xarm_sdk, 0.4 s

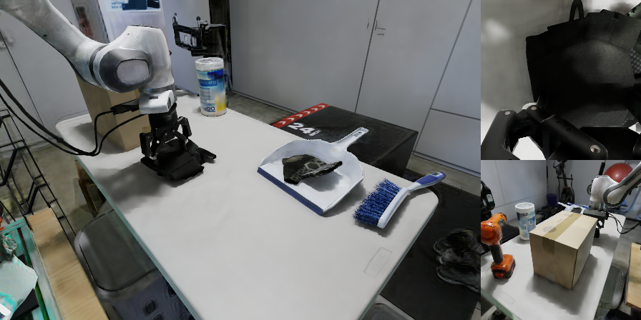R 452 18 32, 0 -2 -100, 99 13 0, 88. Camera 165 -593 434, 57 62 -54, 73 -69 -3
arm.set_servo_cartesian([452.1, 18.3, 32.1, -179.8, 1.2, 97.7])
arm.set_gripper_position(850)

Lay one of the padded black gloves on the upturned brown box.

arm.set_servo_cartesian([452.4, 18.4, 30.2, -179.8, 1.1, 97.7])
